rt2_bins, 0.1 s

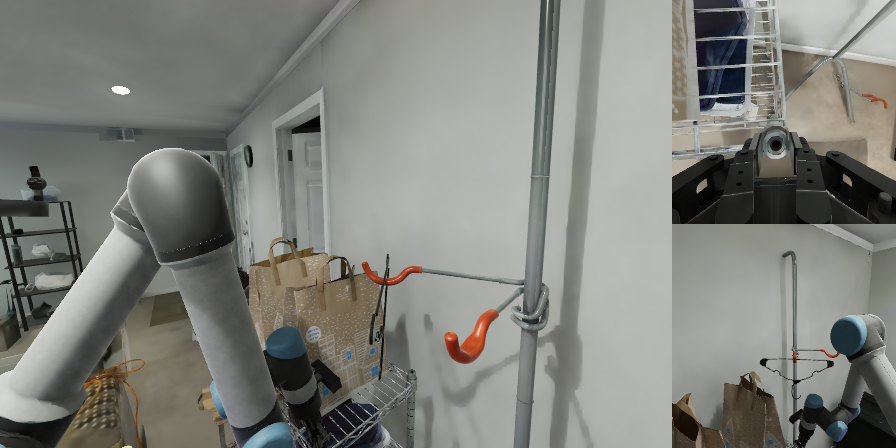R 495 85 -82, 24 0 -97, 0 -100 0, 24. Camera 196 -427 525, 58 80 -15, 81 -59 -3

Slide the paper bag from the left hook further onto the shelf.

0 127 128 128 128 128 128 255
